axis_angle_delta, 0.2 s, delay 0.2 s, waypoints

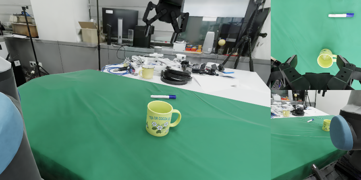R 500 -64 307, -10 18 -98, 42 -88 -20, 85. Camera -22 -206 352, 83 36 -42, 41 -91 4

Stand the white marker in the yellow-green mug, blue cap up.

position: 6.2 -2.3 -4.8; rotation: 0.29 -0.13 0.95 26.3
